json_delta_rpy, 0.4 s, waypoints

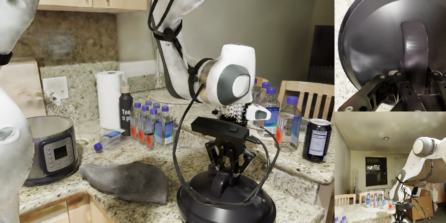R 547 -118 115, -2 1 -100, 19 98 1, 29. Camera -83 -279 495, 84 46 -29, 48 -88 0

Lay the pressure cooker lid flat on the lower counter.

{"arm": {"position": {"x": 1.3, "y": -5.8, "z": -8.5}, "rotation": {"roll": -0.3, "pitch": -1.1, "yaw": -0.3}, "grip": 0.00}}
